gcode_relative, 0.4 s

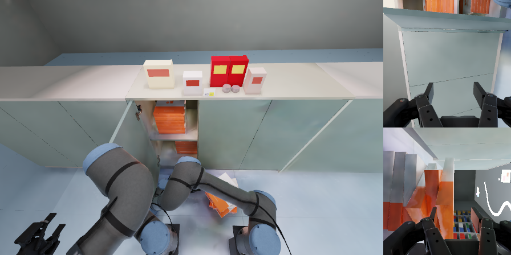R 341 30 -276, 10 -99 -9, 0 -9 100, 57. L 27 561 271, 94 5 -34, -34 -2 -94, 65. Camera -55 53 876, 67 4 -75, 3 -100 -3

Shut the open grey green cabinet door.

T1 G91 G1 X10.6 Y-56.1 Z78.7 A20.3 B1.3 C2.3 S58.4
T2 G91 G1 X28.2 Y-9.3 Z0.2 A-3.9 B6.4 C-1.9 S65.0
